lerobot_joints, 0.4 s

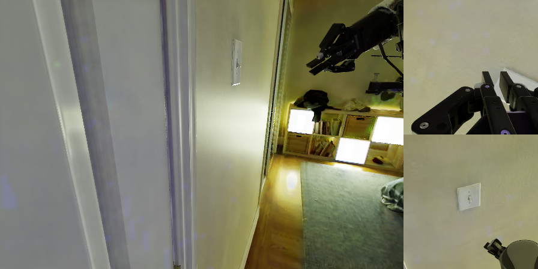R joints 10 -17 -28 -140 65 139 -29, 553 -64 333, 64 50 -58, 27 56 78, 13. Camera 411 533 326, 63 -71 -31, -75 -66 0
{"j1.pos": 10.2, "j2.pos": -17.3, "j3.pos": -28.0, "j4.pos": -139.7, "j5.pos": 64.8, "j6.pos": 139.4, "j7.pos": -29.1, "grip.pos": 16}

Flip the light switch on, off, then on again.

{"j1.pos": 16.9, "j2.pos": -7.1, "j3.pos": -31.8, "j4.pos": -136.6, "j5.pos": 106.2, "j6.pos": 138.5, "j7.pos": -51.4, "grip.pos": 0}
